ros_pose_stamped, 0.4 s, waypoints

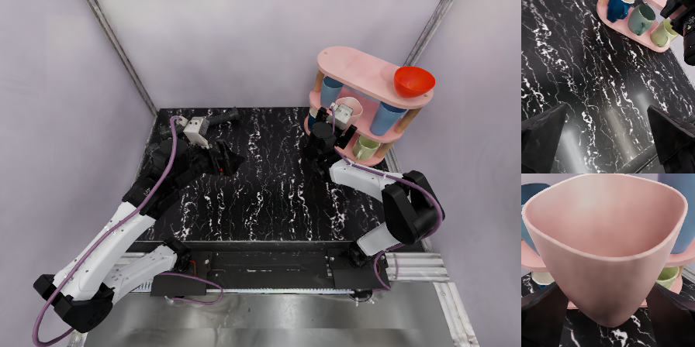R 406 -255 261, 75 -66 2, -66 -75 -6, 78. L 246 115 311, 76 -57 -29, -44 -80 41, 87. Camera -136 21 855, 51 0 -86, -2 -100 -2
right_pose: {position: {x: 0.4055, y: -0.2550, z: 0.2611}, orientation: {x: 0.649, y: -0.266, z: 0.674, w: 0.232}}
right_gripper: {position: 0.0778}
left_pose: {position: {x: 0.2461, y: 0.1148, z: 0.3113}, orientation: {x: 0.800, y: -0.082, z: 0.509, w: 0.306}}
left_gripper: {position: 0.0874}

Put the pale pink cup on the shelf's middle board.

right_pose: {position: {x: 0.4174, y: -0.2632, z: 0.2491}, orientation: {x: 0.667, y: -0.238, z: 0.664, w: 0.239}}
right_gripper: {position: 0.0589}
left_pose: {position: {x: 0.2461, y: 0.1148, z: 0.3115}, orientation: {x: 0.800, y: -0.082, z: 0.509, w: 0.306}}
